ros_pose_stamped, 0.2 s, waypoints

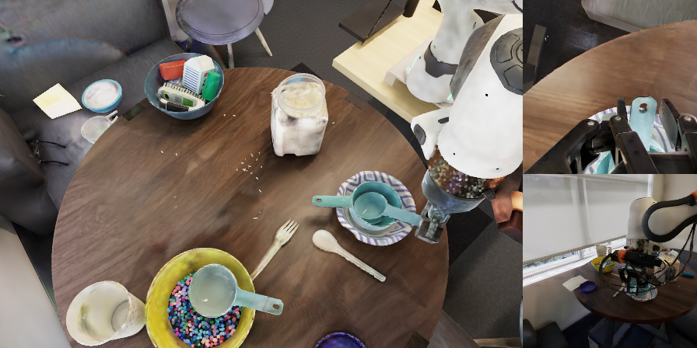R 557 250 78, -2 14 -99, 96 29 2, 35. Camera 886 207 626, -30 -35 -89, -74 67 -1
pose: {position: {x: 0.5566, y: 0.2497, z: 0.0783}, orientation: {x: -0.592, y: -0.803, z: -0.051, w: 0.051}}
gripper: {position: 0.0349}

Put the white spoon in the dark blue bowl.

pose: {position: {x: 0.5607, y: 0.2468, z: 0.1101}, orientation: {x: -0.593, y: -0.802, z: -0.047, w: 0.048}}
gripper: {position: 0.0341}
